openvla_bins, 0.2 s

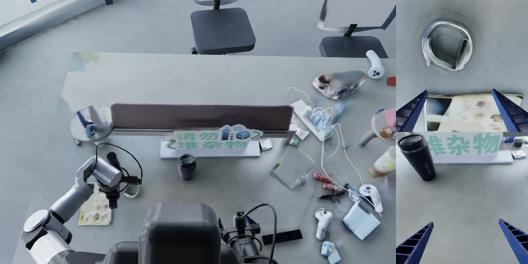R 139 343 1154, -15 -44 88, 99 -10 11, 103. L -366 277 1289, -3 49 87, 17 86 -48, 102. Camera 1301, 2 -49 -87

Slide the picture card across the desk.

128 128 128 128 128 128 255 125 130 130 128 128 128 254
